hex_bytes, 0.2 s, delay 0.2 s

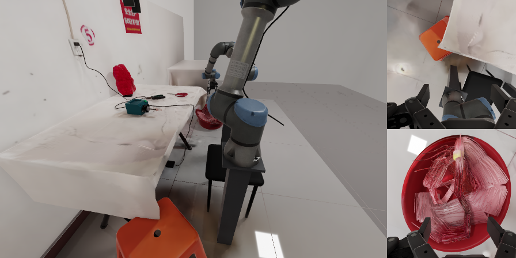R 261 662 2046, 4 100 1, -97 4 -23, 79. L -141 -56 449, 0 100 0, -15 0 99, 86. Camera 1159, 0 52 86, 100 0 0

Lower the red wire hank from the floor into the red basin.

78F7D55DD7EA7FF79E05080080080080080080002C
